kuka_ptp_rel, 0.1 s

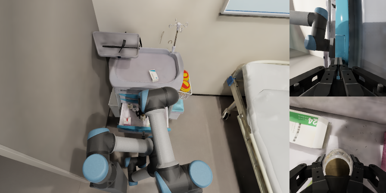R joints -165 -16 81 -141 -89 185, 554 43 -326, -24 -5 -97, -18 98 0, 48. L joints -260 36 83 -194 36 -17, 378 28 -304, 82 0 58, 58 0 -82, 1. Camera -119 31 1008, 57 0 -82, 4 -100 3

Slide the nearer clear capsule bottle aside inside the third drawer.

R: PTP_REL {A1 0.00, A2 0.10, A3 -0.03, A4 -0.07, A5 0.00, A6 0.00}
R: GRIP(8.3)
L: GRIP(0.0)
